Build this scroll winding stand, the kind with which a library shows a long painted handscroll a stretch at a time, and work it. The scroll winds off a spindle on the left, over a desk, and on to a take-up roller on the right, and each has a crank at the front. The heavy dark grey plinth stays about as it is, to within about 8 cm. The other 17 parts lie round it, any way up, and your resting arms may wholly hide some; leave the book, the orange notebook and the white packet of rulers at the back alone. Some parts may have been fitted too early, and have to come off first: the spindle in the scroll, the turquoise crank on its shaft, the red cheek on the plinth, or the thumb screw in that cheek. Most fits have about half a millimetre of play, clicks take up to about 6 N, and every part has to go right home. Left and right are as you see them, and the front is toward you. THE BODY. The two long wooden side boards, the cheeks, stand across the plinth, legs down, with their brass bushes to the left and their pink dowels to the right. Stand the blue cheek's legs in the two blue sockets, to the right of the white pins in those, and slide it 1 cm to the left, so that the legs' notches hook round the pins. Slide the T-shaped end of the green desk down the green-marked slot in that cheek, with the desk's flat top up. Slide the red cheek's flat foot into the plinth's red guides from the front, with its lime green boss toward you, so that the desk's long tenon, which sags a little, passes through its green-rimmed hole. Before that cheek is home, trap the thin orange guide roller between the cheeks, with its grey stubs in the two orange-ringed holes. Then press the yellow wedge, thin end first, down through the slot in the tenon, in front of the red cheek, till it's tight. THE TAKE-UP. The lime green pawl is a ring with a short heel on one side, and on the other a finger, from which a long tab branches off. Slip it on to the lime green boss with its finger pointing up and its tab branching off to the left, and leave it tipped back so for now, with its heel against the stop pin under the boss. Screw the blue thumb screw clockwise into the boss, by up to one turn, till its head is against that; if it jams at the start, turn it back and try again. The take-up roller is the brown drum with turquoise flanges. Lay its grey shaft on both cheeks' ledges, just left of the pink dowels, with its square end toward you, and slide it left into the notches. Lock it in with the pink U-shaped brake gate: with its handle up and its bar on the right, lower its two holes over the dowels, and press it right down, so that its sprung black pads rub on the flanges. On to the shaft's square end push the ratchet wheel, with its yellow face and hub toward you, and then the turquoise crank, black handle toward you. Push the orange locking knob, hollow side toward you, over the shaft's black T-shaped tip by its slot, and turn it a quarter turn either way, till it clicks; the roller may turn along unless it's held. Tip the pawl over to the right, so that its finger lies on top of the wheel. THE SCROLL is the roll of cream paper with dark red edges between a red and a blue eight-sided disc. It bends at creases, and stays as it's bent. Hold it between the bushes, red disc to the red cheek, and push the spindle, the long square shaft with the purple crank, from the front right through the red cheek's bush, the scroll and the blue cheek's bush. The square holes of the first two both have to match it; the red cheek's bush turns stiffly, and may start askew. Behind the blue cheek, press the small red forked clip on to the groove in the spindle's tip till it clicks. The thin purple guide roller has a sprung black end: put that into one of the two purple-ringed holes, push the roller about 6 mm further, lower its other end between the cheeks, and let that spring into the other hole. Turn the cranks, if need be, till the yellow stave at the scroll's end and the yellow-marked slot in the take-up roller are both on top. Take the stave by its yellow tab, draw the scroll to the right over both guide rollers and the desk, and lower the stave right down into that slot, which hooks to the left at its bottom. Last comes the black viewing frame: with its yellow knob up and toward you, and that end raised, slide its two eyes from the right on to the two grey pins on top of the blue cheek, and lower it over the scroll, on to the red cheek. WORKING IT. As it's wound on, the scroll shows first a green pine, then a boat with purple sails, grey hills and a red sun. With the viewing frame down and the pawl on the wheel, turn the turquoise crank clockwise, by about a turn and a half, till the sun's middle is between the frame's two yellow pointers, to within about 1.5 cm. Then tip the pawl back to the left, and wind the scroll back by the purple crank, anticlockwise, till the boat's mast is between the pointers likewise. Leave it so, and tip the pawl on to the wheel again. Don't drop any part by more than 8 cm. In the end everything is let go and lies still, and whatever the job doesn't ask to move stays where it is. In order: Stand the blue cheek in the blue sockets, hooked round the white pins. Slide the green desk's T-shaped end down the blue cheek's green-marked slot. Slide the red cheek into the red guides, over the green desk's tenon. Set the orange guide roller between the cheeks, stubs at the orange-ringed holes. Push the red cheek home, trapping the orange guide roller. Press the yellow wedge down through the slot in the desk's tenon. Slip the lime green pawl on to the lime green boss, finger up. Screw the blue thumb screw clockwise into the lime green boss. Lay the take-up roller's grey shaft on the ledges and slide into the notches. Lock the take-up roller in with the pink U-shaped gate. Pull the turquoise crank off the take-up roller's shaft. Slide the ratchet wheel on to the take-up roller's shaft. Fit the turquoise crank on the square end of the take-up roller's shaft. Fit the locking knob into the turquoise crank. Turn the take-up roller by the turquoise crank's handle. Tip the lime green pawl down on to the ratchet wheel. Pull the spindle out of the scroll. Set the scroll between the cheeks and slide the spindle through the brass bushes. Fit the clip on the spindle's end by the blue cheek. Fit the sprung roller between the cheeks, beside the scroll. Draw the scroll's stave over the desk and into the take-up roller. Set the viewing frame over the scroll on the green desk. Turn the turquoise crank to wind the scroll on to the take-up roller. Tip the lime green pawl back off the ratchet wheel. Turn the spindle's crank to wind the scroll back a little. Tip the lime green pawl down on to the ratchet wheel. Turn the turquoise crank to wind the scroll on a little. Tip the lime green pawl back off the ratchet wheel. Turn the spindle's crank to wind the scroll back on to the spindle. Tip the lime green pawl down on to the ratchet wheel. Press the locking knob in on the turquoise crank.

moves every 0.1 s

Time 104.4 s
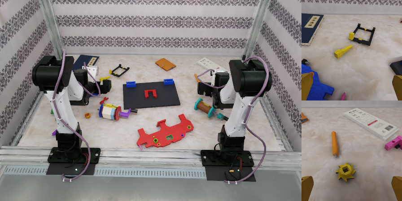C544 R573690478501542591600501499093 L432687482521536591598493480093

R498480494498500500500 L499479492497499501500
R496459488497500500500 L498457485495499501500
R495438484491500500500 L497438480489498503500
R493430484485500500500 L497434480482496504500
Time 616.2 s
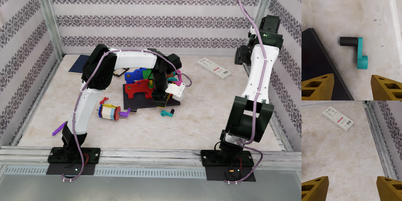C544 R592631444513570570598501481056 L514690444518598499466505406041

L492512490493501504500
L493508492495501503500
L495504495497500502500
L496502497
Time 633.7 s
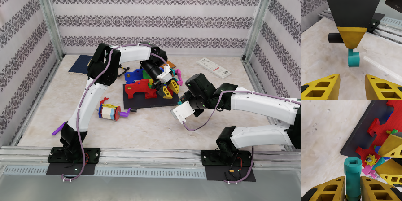C544 R533674430467568565441431543016 L524672439564546439425523438026

hold
hold
hold
R500501502496507503490 L487494502499493499500
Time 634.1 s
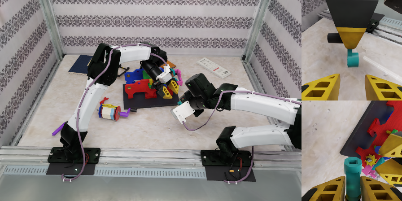C544 R533674430467568565442431543016 L523673439564546439425522438026

R500502504491513505490 L474488504498486498500
R499501505489517507490 L462481507498480497500
R499498506488519508490 L464466514501477492500
R501494505491517508490 L477464515504481490500
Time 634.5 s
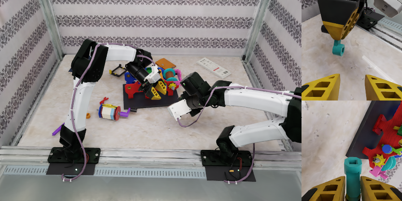C544 R532676431472574562452434558016 L509671439573545449437516424026

R503494504490517508490 L478469513502482491500
R503496503489518507490 L475475512500481492500
R502498502489515505490 L477480509499483493500
R502499502489516506490 L474476511501482493500
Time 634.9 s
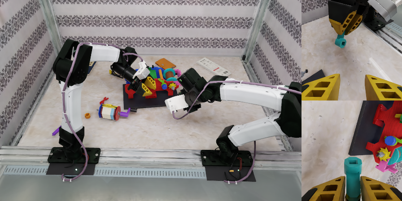C544 R532676433477577560467436569016 L500667441583542462453515413026

R503499502488517507490 L472474511501481492500
R502498501489514506490 L475478509501484493500
R501498501488515506490 L472478509501482493500
R501499500487516506490 L470479510501481493500
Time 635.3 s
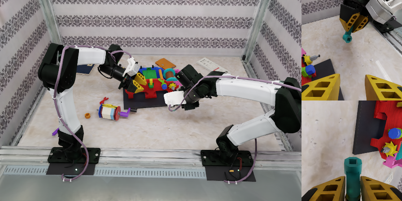C544 R532676435480581555482442579016 L490664443589539478471513405026

R502499500489514505490 L474483507501484493500
R502500500488515505490 L472482509502483493500
R502500499487517506490 L470483509501482493500
R502499499488514505490 L474486507501485494500
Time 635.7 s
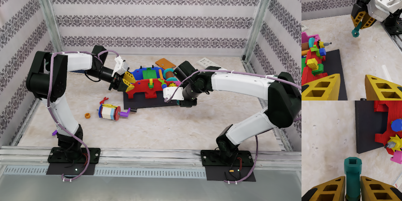C544 R531676436483585550498449586016 L479662445593536495491509401026

R502500499488515506490 L471485508502484494500
R502500499486516506490 L468486508502482494500
R501500499488514504490 L473490506502485495500
R500500499487515505490 L471489507502484495500
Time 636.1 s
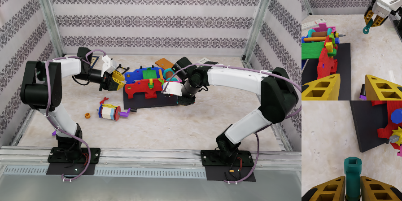C544 R531677438485588544514458589016 L468660447593534511510506401026

R501500497486516506490 L468490508502483495500
R502500497488514505490 L472492506502485496500
R502500497487514505490 L470492506502484496500
R501501497486515506490 L468493506502483496500
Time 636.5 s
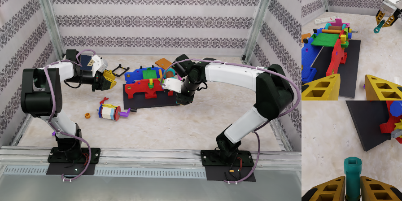C544 R531677439485591538529467590016 L458660449591533527528502404026

R501500498487513504490 L471495506503485497500
R501500498486514505490 L470495506503484497500
R501500497485516506490 L468495507503483497500
R501500496487514505490 L472495506503486497500
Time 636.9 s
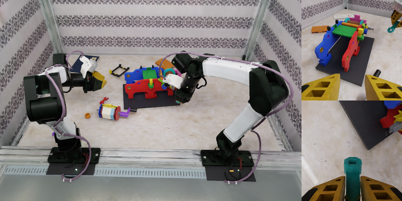C544 R531677440484594531544478587016 L446661451584532543547498411026

R500501496486515505490 L484494504504492499500
R500501495484516506490 L497493501505498499500
R500501498482519507490 L500494500505500500500
R500501497482521508490 L500494500506500500500
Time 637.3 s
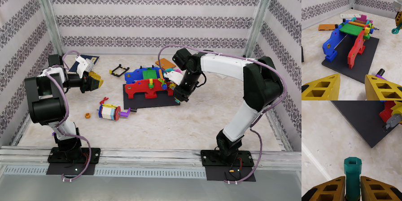C544 R530678442482595524560491580016 L444661452583532547550497414026

R499501496481521508490 L500494500506500500500
R499501495481521509490 L500494500506500500500
R499500496480521509490 L500494501505500500500
R498500495480521509490 L500495502504500500500
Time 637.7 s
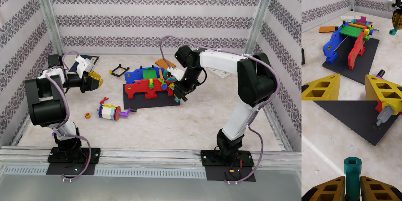C544 R530679444477596516575508565016 L444659451583530547550499413026

R497500495480521509490 L500497502
R497500495480521509490
R497500495479521509490
R497499495479521510490
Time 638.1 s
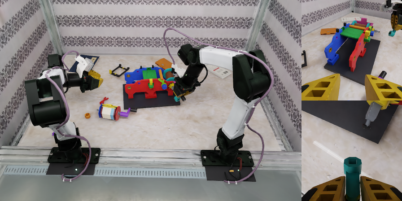C544 R529679446470595508586523546016 L444659452583529548550501413026

R497499495479521510490
R497499494479521510490
R496499498481519509490
R495498502483516508490
